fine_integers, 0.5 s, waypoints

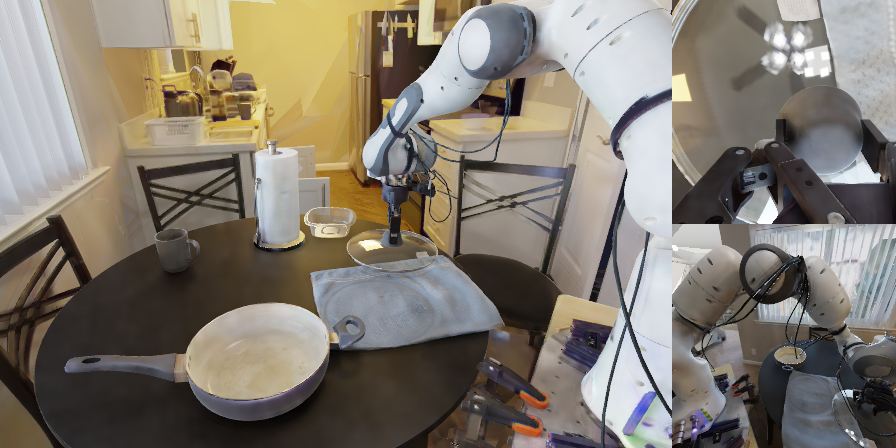R 584 -373 74, 2 1 -100, -52 85 0, 55. Camera 109 572 568, 54 -75 -39, -82 -58 -2
58352,-37348,7420,-8449,30059,16,5495

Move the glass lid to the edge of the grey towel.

60453,-43171,7306,-9169,30069,63,1465
